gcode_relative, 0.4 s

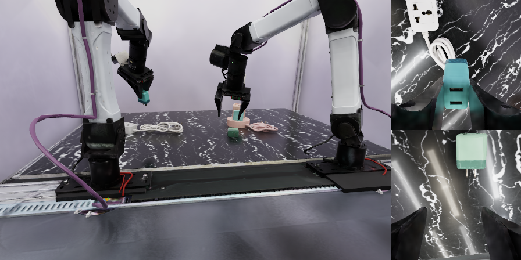R 279 -59 99, 37 -1 -93, -31 -94 -11, 65. L 387 254 164, 55 21 -80, 72 -61 34, 27. Camera -484 163 282, 95 -12 -30, -13 -99 0

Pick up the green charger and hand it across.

T1 G91 G1 X-0.9 Y-11.1 Z-14.0 A-6.0 B-4.9 C0.8 S65.9
T2 G91 G1 X23.8 Y38.2 Z-15.1 A2.3 B9.7 C2.6 S0.0
